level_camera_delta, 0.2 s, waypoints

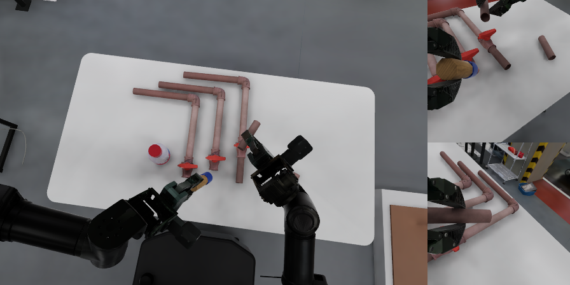R 119 833 200, -17 71 69, 64 61 -46, 25. L -50 828 44, 46 81 36, -50 57 -65, 32. Camera 964, 0 98 21, 100 0 0

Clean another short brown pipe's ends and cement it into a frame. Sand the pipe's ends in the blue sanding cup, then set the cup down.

R467487505508499516475 L498495509506489485468
